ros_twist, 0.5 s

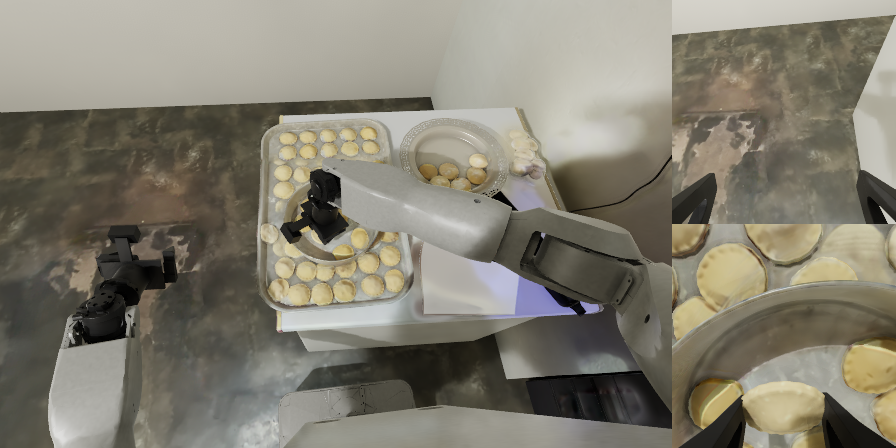R 520 42 65, -8 13 -99, 88 48 0, 45. L 477 414 145, 80 7 -60, -2 -99 -13, 89. Base. Head -6 63. Camera 166 52 814, 45 -6 -89, -11 -99 1

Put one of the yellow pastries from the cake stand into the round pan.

right_twist: {linear: {x: -0.002, y: 0.000, z: -0.060}, angular: {x: 0.00, y: 0.01, z: 0.00}}
right_gripper: {position: 0.043}
left_twist: {linear: {x: 0.000, y: 0.000, z: 0.000}, angular: {x: 0.00, y: 0.00, z: 0.00}}
left_gripper: {position: 0.089}
cmd_vel: {linear: {x: 0.000, y: 0.000}, angular: {z: 0.000}}
head: {pan: 0.00, tilt: 0.00}
